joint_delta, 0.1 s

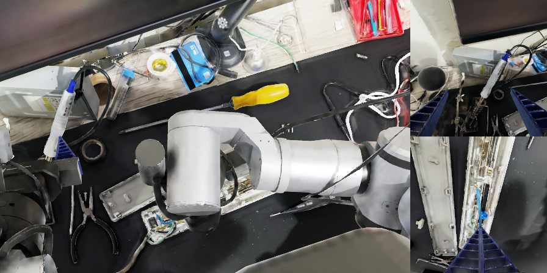R joints -55 -17 54 -92 -47 97 57, 302 15 57, 0 0 -100, -97 -25 0, 3. L joints -8 10 7 -137 16 84 93, 441 215 218, 80 -14 -59, -18 -98 -1, 103. Camera 126 47 1077, 27 -9 -96, -33 -94 0

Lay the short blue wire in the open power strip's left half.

R501500502505500494499497
